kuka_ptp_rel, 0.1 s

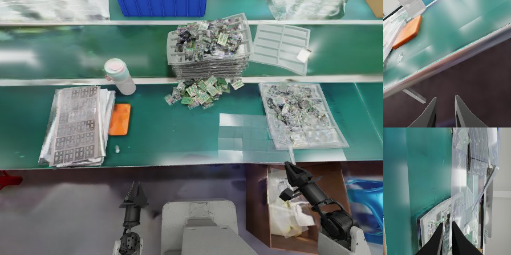R joints 43 -30 -38 151 30 2 46, 355 -312 124, 88 31 -36, 39 -3 92, 9. L joints -58 12 12 -148 -14 19 3, 305 296 -3, 96 5 -29, -10 -86 -50, 19. Camera 294 72 715, 35 -3 -94, -3 -100 2

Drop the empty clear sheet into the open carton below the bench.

R: PTP_REL {A1 -0.20, A2 2.54, A3 -1.88, A4 -0.17, A5 -0.67, A6 0.43, A7 2.01}
R: GRIP(0.0)
L: PTP_REL {A1 0.10, A2 0.14, A3 1.98, A4 -0.72, A5 -1.44, A6 0.49, A7 2.51}
L: GRIP(19.9)
